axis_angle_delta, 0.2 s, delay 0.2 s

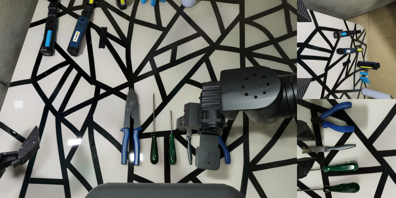R 263 -117 65, -1 0 -100, 9 100 -1, 36. L 270 338 171, 80 -22 -56, -27 -96 -1, 108. Camera 145 2 846, 25 1 -97, 0 -100 -1

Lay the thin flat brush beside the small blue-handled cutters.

right position: 1.6 3.5 6.8; rotation: 0.05 -0.18 0.98 3.4; gripper: 9.2
